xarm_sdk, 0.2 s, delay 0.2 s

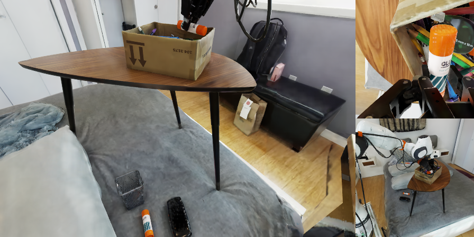R 690 -49 113, 36 -2 -93, 6 100 0, 27. Camera 352 477 204, 46 -65 -61, -80 -59 2
arm.set_servo_cartesian([690.4, -49.3, 112.8, 179.7, 21.4, 176.5])
arm.set_gripper_position(276)

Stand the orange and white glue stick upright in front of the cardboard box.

arm.set_servo_cartesian([685.6, -45.6, 142.4, 179.9, 19.8, 176.1])
arm.set_gripper_position(0)
